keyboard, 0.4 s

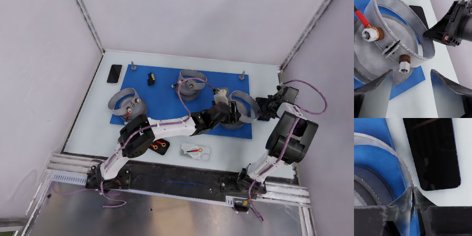R 423 879 499, 0 81 59, 88 29 -39, 5. L 251 792 442, 67 38 64, 72 -56 -42, 58. Camera 937, -1 88 47, 100 1 0

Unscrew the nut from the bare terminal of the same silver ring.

R> x5 L> d1 i5 e3 j5
